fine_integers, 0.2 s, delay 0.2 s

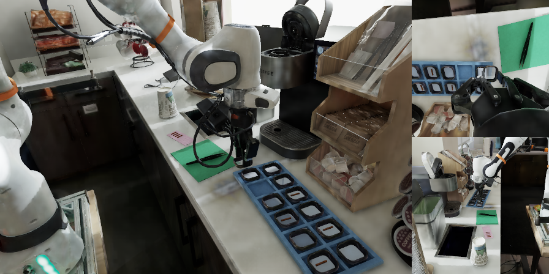R 516 -40 54, 0 0 -100, 14 99 0, 41. Camera 193 -551 468, 34 80 -49, 89 -44 -9
51562,-3955,5437,2246,31296,16,4123

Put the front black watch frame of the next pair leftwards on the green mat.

50008,3851,6158,2257,31347,-19,124
